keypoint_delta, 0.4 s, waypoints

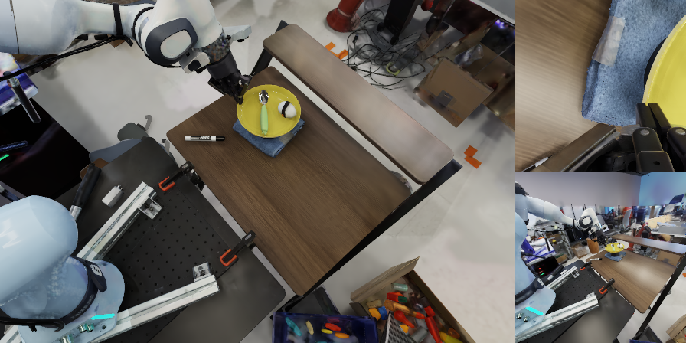R -52 737 576, 33 94 -11, 88 -35 -33, 3. Camera 821, 0 91 42, 100 0 0

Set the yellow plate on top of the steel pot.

R500500499474510508525490489
